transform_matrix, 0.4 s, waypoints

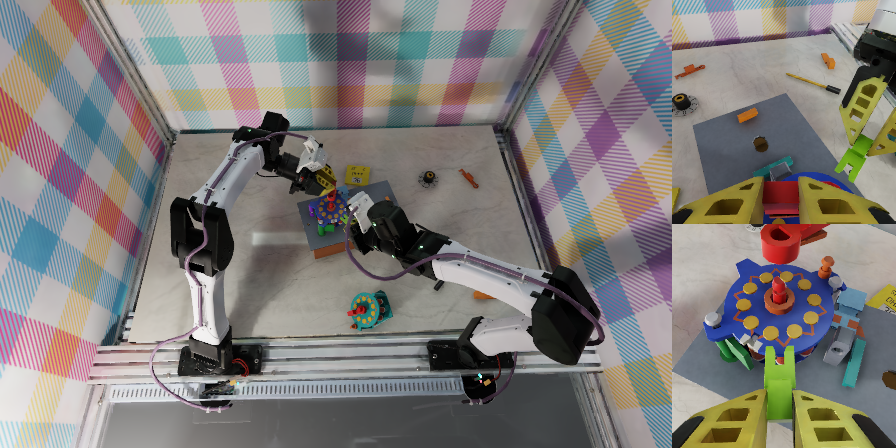R 280 -25 174, 63 52 -58, 64 -77 1, 11. L 367 26 227, -18 -90 -41, -98 20 0, 16. Camera -162 21 959, 49 -1 -87, -2 -100 -1
right matrix: 0.439 0.641 0.629 0.280 0.381 -0.767 0.516 -0.025 0.813 0.013 -0.582 0.174; gripper: 0.011
left matrix: -0.077 -0.981 -0.180 0.367 -0.398 0.195 -0.896 0.026 0.914 0.003 -0.405 0.227; gripper: 0.016

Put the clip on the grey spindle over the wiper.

right matrix: 0.410 0.635 0.655 0.284 0.340 -0.772 0.536 -0.021 0.846 0.003 -0.533 0.186; gripper: 0.000
left matrix: -0.080 -0.981 -0.177 0.368 -0.396 0.194 -0.898 0.025 0.915 -0.002 -0.404 0.227; gripper: 0.000
